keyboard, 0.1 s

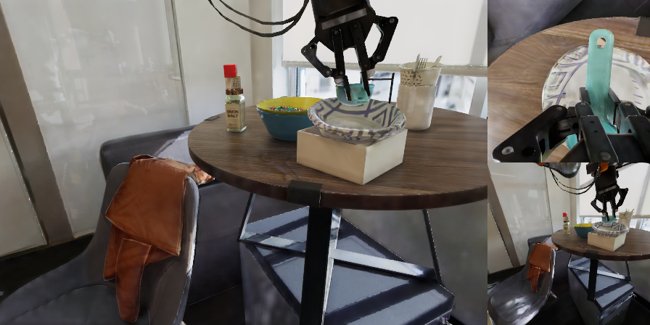R 169 73 455, 25 96 -9, -93 27 24, 22. Camera 209, -2 37 93, 100 5 0

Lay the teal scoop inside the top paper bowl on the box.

> f4 x22
